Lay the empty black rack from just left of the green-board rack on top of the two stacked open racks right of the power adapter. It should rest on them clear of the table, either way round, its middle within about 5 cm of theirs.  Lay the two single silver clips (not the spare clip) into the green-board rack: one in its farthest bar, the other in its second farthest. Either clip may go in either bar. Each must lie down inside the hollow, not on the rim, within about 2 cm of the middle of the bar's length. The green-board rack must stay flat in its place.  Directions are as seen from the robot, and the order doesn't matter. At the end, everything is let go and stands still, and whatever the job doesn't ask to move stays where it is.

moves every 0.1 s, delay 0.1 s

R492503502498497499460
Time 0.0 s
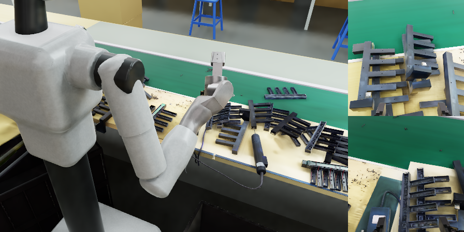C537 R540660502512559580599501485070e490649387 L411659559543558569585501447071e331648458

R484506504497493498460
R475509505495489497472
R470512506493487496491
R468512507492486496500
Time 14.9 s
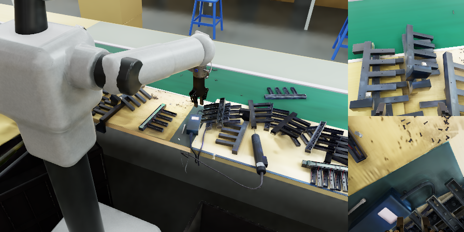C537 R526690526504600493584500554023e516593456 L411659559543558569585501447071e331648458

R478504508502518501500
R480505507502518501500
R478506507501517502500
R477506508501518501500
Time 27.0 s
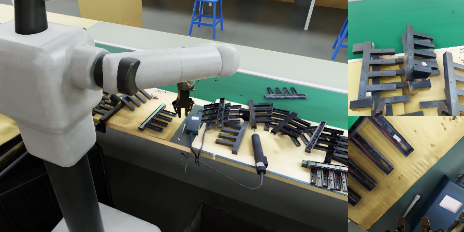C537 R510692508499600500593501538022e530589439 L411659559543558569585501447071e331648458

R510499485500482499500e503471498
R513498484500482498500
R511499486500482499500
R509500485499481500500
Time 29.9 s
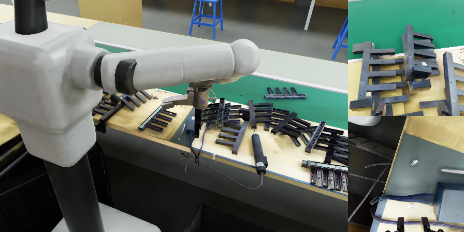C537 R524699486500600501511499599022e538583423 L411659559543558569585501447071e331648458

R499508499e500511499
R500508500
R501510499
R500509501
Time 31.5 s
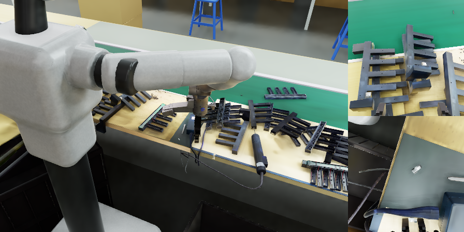C537 R524707486501600500511500599010e537589425 L411659559543558569585501447071e331648458

R499502498
R500502498
R500502498
R500502498
R500502498
R500502498
R500502498
R500502498
R500502498
R500502498
R500502498
R500502498
R500502498
R500495498
R500488498
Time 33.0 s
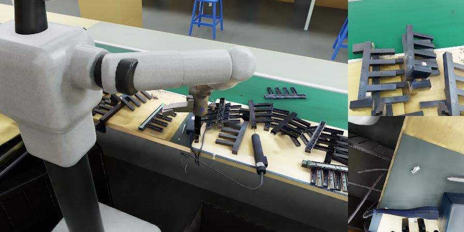C537 R523707486500600500511500599010e537588424 L411659559543558569585501447071e331648458

R501479500500502500491
R501474503501504500491
R499472506501505500491
R497472507501505500491
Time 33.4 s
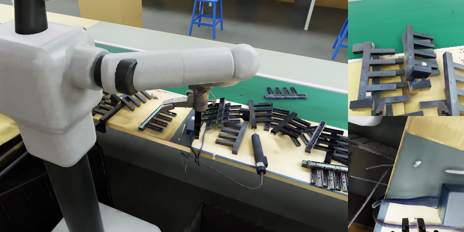C537 R523698485500600499515501599010e538585422 L411659559543558569585501447071e331648458

R495480510501511500491
R493488512501517500491
R490493514501518500491e498509505
R487496516501518500491e498512507
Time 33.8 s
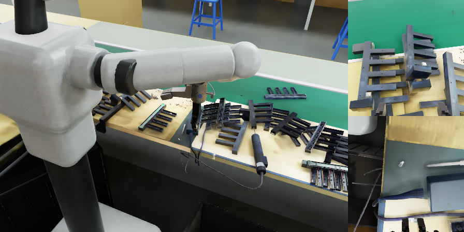C537 R521692489501600500536500593010e538585422 L411659559543558569585501447071e331648458

R485499516501518501491
R486499516501518501491
R487499516500518501491
R487499517500518500491
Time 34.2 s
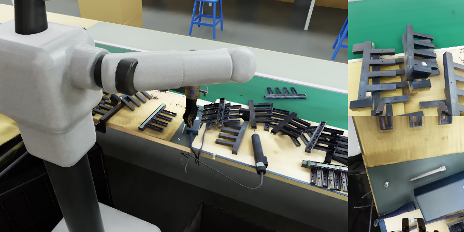C537 R516692493500600499558500581010e537589425 L411659559543558569585501447071e331648458

R487499517501519500491
R486499516501519500491
R486500515500519501491
R485501516500518501491
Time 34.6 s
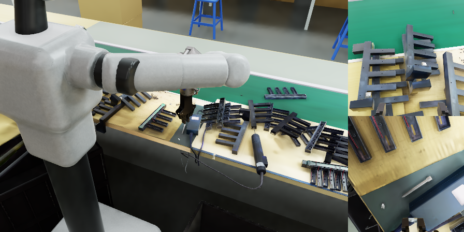C537 R512692499501600499579500562010e534594430 L411659559543558569585501447071e331648458

R487502516501519501491
R486502515501519501491
R491500515500519499491
R491500517500520498491e490496520
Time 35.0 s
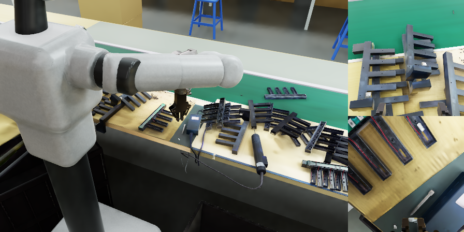C537 R506693504499600500593501538010e531597436 L411659559543558569585501447071e331648458

R490501517500520499491e489503518
R489502517500519499491
R488503516500518500491
R487504516501518501491
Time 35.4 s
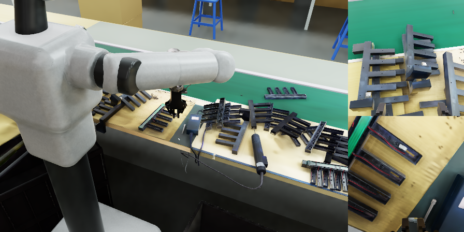C537 R501694510500600499600500509010e527597443 L411659559543558569585501447071e331648458

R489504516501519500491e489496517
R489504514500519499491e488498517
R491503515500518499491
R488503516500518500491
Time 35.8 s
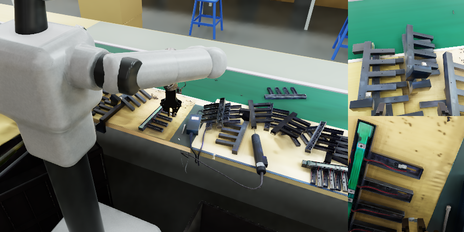C537 R496696516500600499598500480006e522598448 L411659559543558569585501447071e331648458

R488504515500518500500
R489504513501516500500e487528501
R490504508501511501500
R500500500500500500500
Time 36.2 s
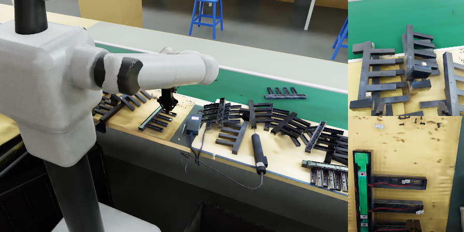C537 R493698521501600500591499458000e517604451 L411659559543558569585501447071e331648458

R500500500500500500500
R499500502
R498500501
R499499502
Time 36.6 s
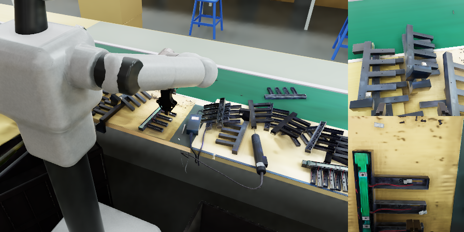C537 R492699521501600500590499456000e517606451 L411659559543558569585501447071e331648458

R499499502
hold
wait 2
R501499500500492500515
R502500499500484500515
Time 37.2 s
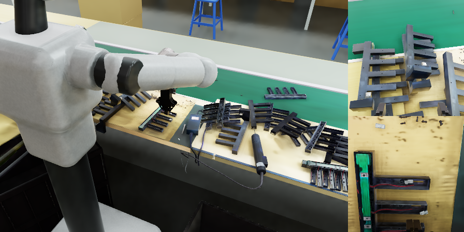C537 R492699521501600500591499458001e517606451 L411659559543558569585501447071e331648458

R503500499500481500512
R503500498500481500500
R504500498500482499500e501502498
R503501498500482499500e501500499
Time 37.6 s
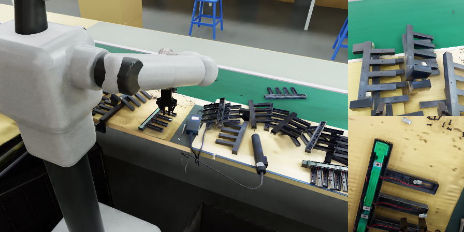C537 R493698521502600500599499488014e517605451 L411659559543558569585501447071e331648458

R500501498499482501500
R503500497499481500500
R504500499500481500500
R502500498500482500500e503481505
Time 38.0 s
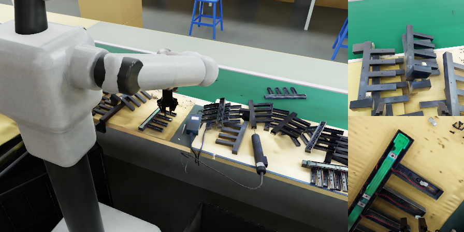C537 R493699521500600500599500513014e518604451 L411659559543558569585501447071e331648458

R504500497499482499500e502474508
R507498498500480498500
R505498499500480499500
R504499498500481499500
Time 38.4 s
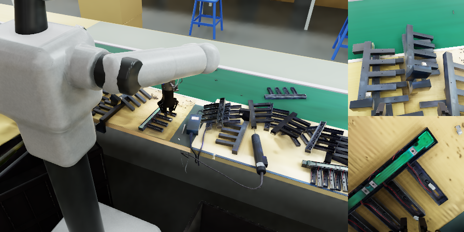C537 R494699520499600500590501543014e518595454 L411659559543558569585501447071e331648458

R504500499500481498500
R504500498499481499500e494478510
R504499498499481499500e494480509
R508498499500481498500
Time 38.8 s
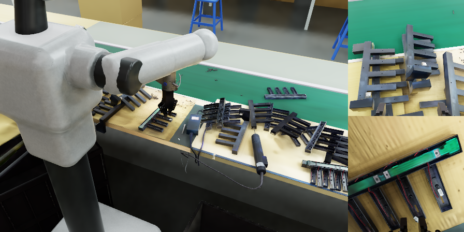C537 R494699520499600500575501567014e516588457 L411659559543558569585501447071e331648458

R504500498500481499500
R503500497500481499500
R503500497500481499500
R504500498499481499500e502501498
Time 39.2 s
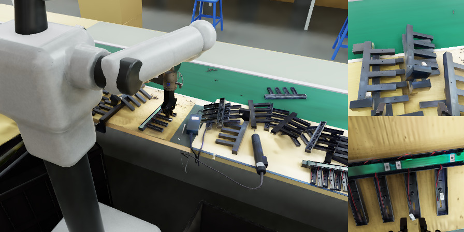C537 R495699520499600501553500585014e515584458 L411659559543558569585501447071e331648458

R503500498499481499500e503504497
R501502498500483501500
R503502497500482500500
R504501497499482499500
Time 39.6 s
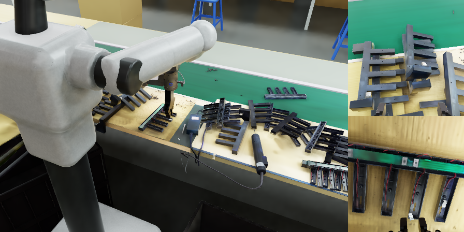C537 R495699519499600501530500595014e516584458 L411659559543558569585501447071e331648458

R503501498499485499500e503506496
R504503499500488500500e505510495
R501506498500495501500
R502507497
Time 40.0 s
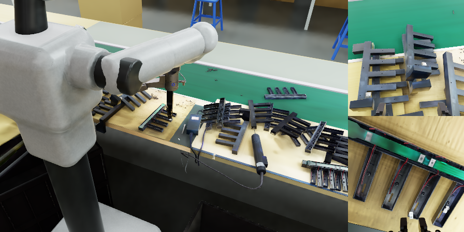C537 R496700519500600500510500599014e516585457 L411659559543558569585501447071e331648458

R501507499
R501505499
R502502499e502506497
R502501499e503505497
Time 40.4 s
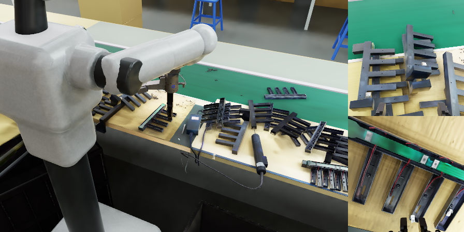C537 R496702519500600500509500600014e516587457 L411659559543558569585501447071e331648458

hold
hold
R502500499
hold
hold
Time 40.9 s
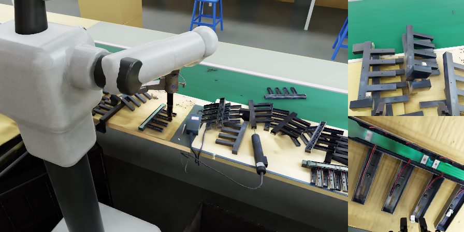C537 R496702519500600500510500600014e517588456 L411659559543558569585501447071e331648458

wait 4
R500502500
R501504501
R501504501
R500503501
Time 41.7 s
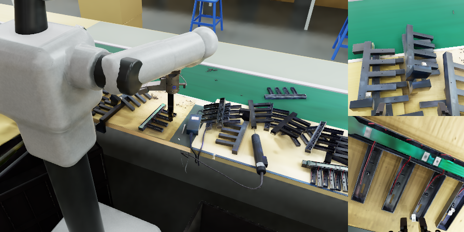C537 R497703519500600500510500599014e517589456 L411659559543558569585501447071e331648458

R499503501
R499504501
R498503501
R498501501
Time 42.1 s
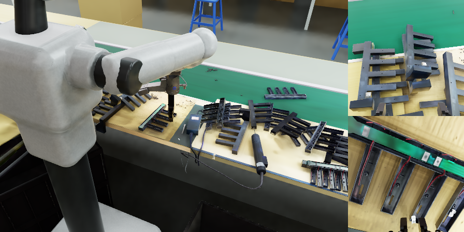C537 R497704519500600500510500599014e516590457 L411659559543558569585501447071e331648458

hold
Re501505498
R499501501500499500495
R499502499500500501495e499501501
R500502499
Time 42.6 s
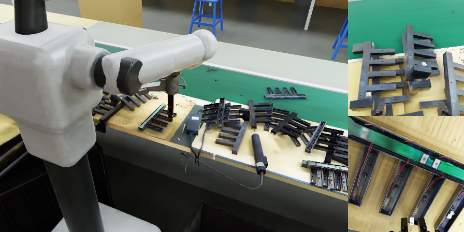C537 R497704519500600500510500599010e516590456 L411659559543558569585501447071e331648458

R501502499
R500502499499500500495
R500502499499500500495
hold
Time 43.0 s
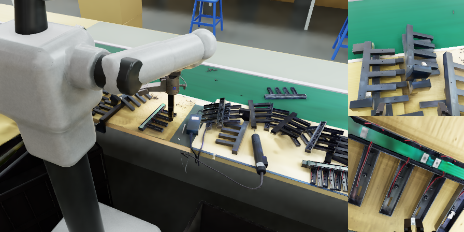C537 R497705519500600500510500599004e516590457 L411659559543558569585501447071e331648458

hold
hold
hold
R499500500500500500504
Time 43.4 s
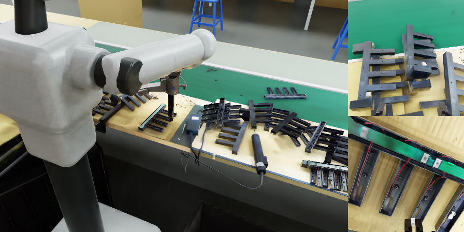C537 R497705519500600500510500600004e516590457 L411659559543558569585501447071e331648458

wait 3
R500497500
R500493500
R497492502500506500500
R497493507501513500500
R493495509501516500500
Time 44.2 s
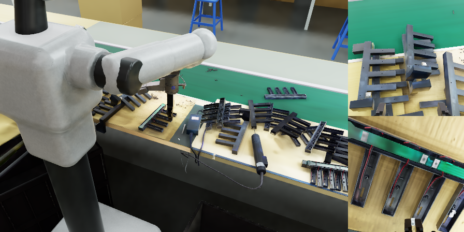C537 R496703519500600499519501598004e516590457 L411659559543558569585501447071e331648458

R493498509501516500500
R494498507501510500500
R496499506501510500500
R495498507501512500500e499509499
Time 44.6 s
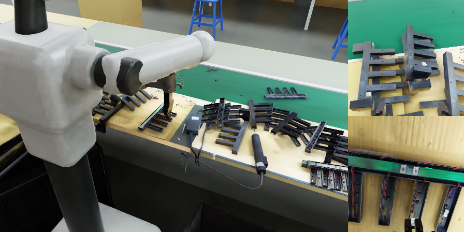C537 R494703521500600499535500594004e515592457 L411659559543558569585501447071e331648458

R495498507500512501500
R496501505500508501500
R499504504501504500500
R499502502
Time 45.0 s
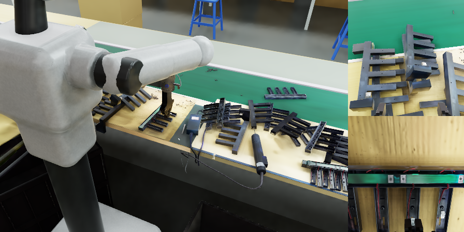C537 R492704522500600499547500588004e514595457 L411659559543558569585501447071e331648458

hold
R500498502
R501498502
R501498502
R501498502
R501498502
hold
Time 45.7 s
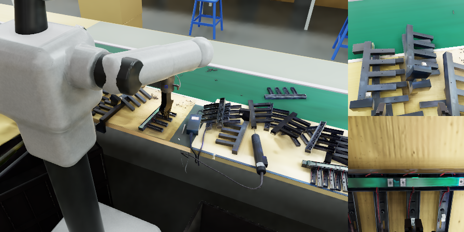C537 R492704523500600500548500588004e514595457 L411659559543558569585501447071e331648458

hold
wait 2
R500500500500500500514
R500500500500500500512
R500500500499500500508
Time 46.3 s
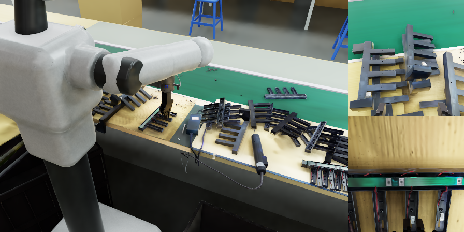C537 R492704523500600500548500588011e514595457 L411659559543558569585501447071e331648458

hold
hold
hold
R500493499
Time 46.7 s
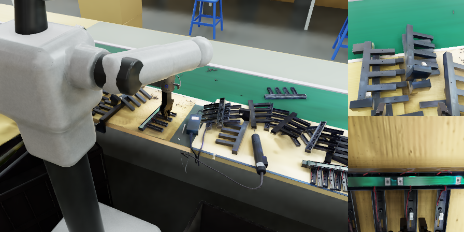C537 R492704523500600500548500588015e514594457 L411659559543558569585501447071e331648458

R500485499
R506478497500500500540
R511476495501500500540
R515476494501500500540
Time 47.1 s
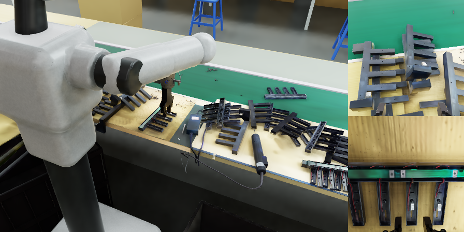C537 R493698522500600500548500588037e516591456 L411659559543558569585501447071e331648458

R516477492500500500524
R515480493500500500512
R513483494
R507491497
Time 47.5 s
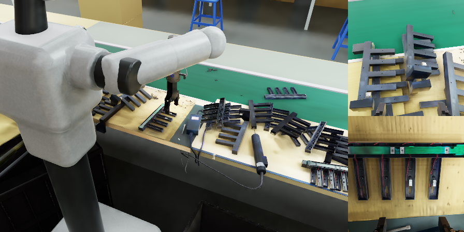C537 R499688519499600500548500588069e522585452 L411659559543558569585501447071e331648458

R503497499
hold
hold
hold
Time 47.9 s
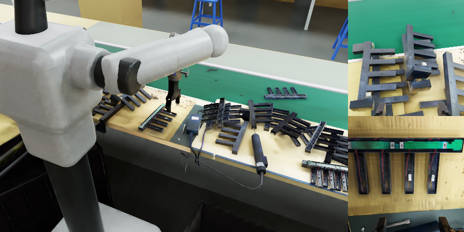C537 R499687519499600500548500588069e523584451 L411659559543558569585501447071e331648458

hold
hold
hold
hold
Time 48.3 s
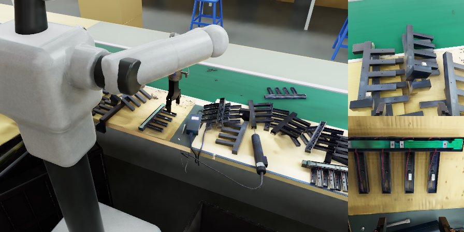C537 R500687519499600500548500588069e523584451 L411659559543558569585501447071e331648458

hold
hold
hold
hold
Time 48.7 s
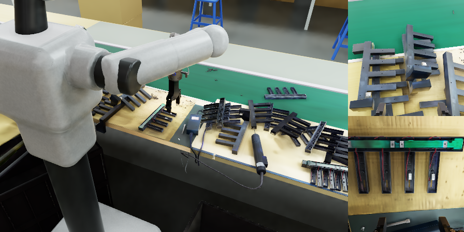C537 R500687519499600500548500588069e523584451 L411659559543558569585501447071e331648458

hold
hold
hold
